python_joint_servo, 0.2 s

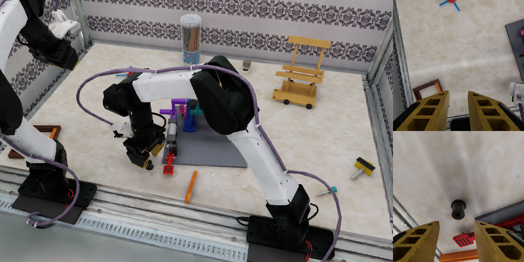R joints 70 128 103 -67 -1 -1, 135 90 42, -2 -4 -100, 95 -32 -1, 41. L joints 18 65 76 -78 12 24, 233 334 248, 41 -8 -91, -17 -98 1, 21. Camera -433 -181 755, 69 17 -70, 23 -97 -1
right.servo_j([1.226, 2.228, 1.794, -1.176, -0.012, -0.024])
right.gripper.move(0.041)
left.servo_j([0.312, 1.143, 1.335, -1.359, 0.203, 0.413])
left.gripper.move(0.021)

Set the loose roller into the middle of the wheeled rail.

right.servo_j([1.226, 2.243, 1.772, -1.117, -0.009, 0.020])
